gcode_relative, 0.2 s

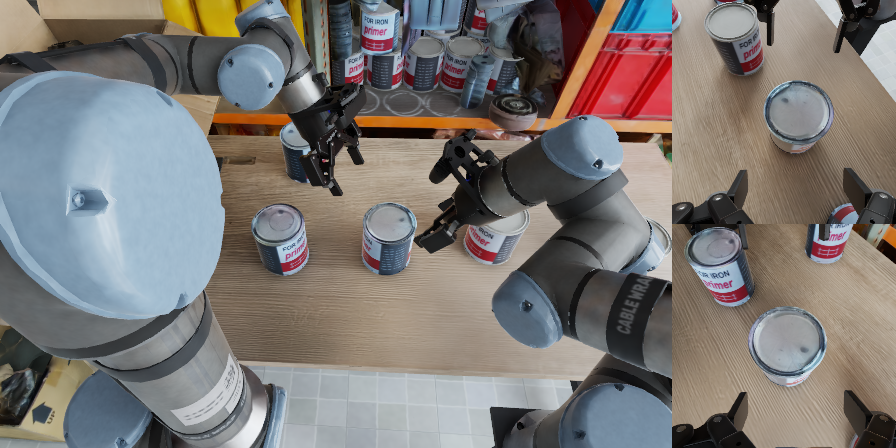R 340 -116 155, 27 42 -87, 84 -54 0, 87. L 425 28 177, -21 -43 -88, -91 41 1, 87. Camera -109 4 754, 60 6 -80, 6 -100 -3

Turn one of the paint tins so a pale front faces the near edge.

T2 G91 G1 X-2.4 Y-3.7 Z-3.0 A-0.3 B-0.1 C-1.3 S87.6
